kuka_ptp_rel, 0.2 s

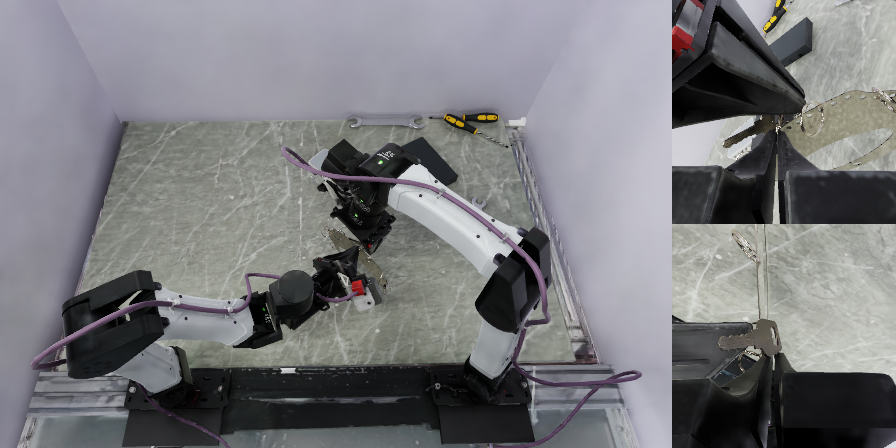R joints 45 102 100 -79 2 2, 233 -76 189, 13 9 -99, 68 -73 2, 3. L joints -68 85 30 50 -20 43, 223 -49 183, 65 -75 -7, -57 -43 -70, 2. Camera -178 11 957, 52 -3 -86, -2 -100 2

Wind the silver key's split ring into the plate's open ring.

R: PTP_REL {A1 0.00, A2 -0.03, A3 -0.04, A4 -0.09, A5 0.08, A6 0.00}
R: GRIP(0.0)
L: PTP_REL {A1 -0.04, A2 0.18, A3 -0.14, A4 0.37, A5 -0.02, A6 0.12}
L: GRIP(0.0)
